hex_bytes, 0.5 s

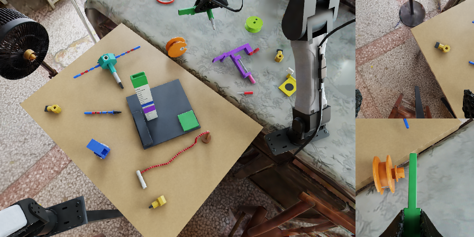R 55 554 618, -70 71 -11, -20 -4 98, 14. L -520 401 198, -15 89 43, 94 -1 33, 94. Camera 709, -2 93 37, 100 2 0

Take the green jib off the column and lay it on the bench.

5429537FB77C897838EC0800800800800800800000
